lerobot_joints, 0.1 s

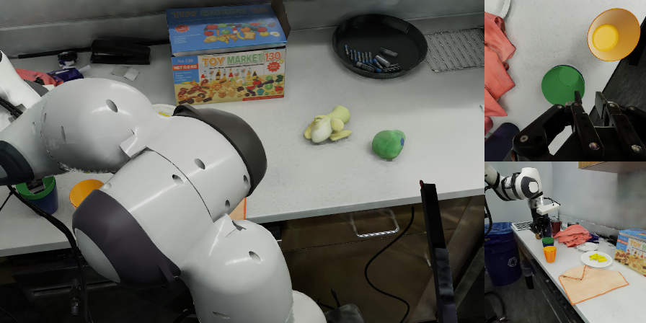R joints 34 7 -8 -118 -1 133 -72, 541 260 132, 13 2 -99, -98 -16 -13, 26. Camera -252 119 1015, 60 -23 -76, -35 -94 0
{"j1.pos": 34.0, "j2.pos": 6.7, "j3.pos": -7.9, "j4.pos": -118.5, "j5.pos": -1.3, "j6.pos": 132.5, "j7.pos": -71.9, "grip.pos": 29}

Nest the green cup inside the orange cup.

{"j1.pos": 33.9, "j2.pos": 9.3, "j3.pos": -7.9, "j4.pos": -120.1, "j5.pos": -0.9, "j6.pos": 137.3, "j7.pos": -72.2, "grip.pos": 30}
